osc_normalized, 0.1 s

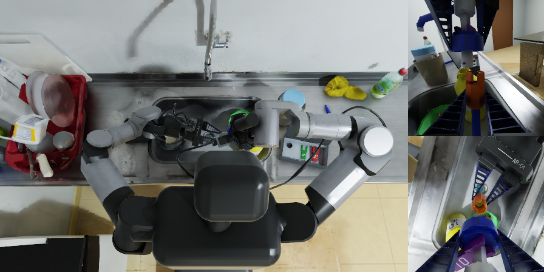R 315 -82 294, 20 26 -95, 90 34 28, 56. L 325 -37 227, -23 -97 -2, -96 23 -16, 28. Camera -18 29 1218, 33 0 -94, -1 -100 0

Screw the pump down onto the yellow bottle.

[-0.010, 0.019, 0.011, -0.019, -0.045, 0.123, 0.71, 0.000, 0.000, 0.000, 0.000, 0.000, 0.000, 1.00]
